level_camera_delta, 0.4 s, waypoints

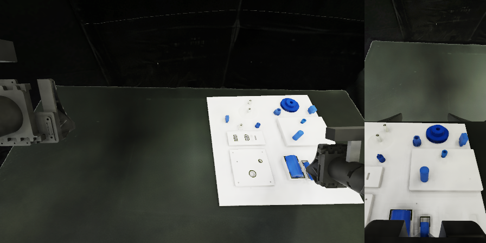R 353 505 170, 0 74 67, 100 -1 1, 11. L -264 305 195, 0 67 75, 100 -1 1, 73. Camera 539, -1 83 56, 100 2 0

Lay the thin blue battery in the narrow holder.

R501500508504499501489 L500500500
